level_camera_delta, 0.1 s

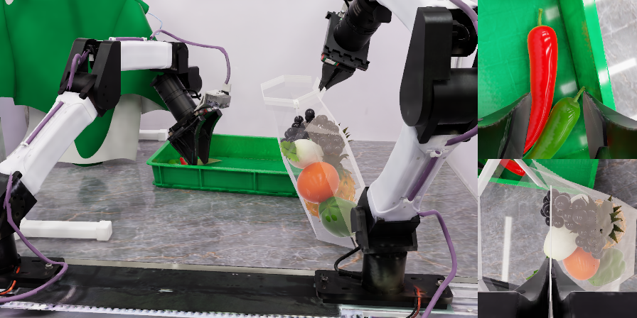R 151 207 955, -25 67 69, 94 34 1, 1. L -86 425 1154, 55 75 -36, -41 -13 -90, 47. Camera 489, 0 35 94, 100 0 0

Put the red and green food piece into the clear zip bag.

R500500500500500500499 L513517507511504499499
